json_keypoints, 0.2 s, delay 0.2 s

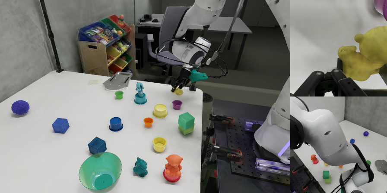R 402 -422 65, 35 0 -94, 62 75 23, 56. Camera 349 561 659, 21 -81 -55, -97 -25 0
{"arm": {"points": [360.0, -422.1, 178.0, 378.2, -451.0, 56.7, 425.5, -393.7, 74.2]}}

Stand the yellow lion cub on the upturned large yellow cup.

{"arm": {"points": [377.5, -404.2, 194.2, 401.7, -366.4, 81.5, 430.8, -353.6, 97.7]}}
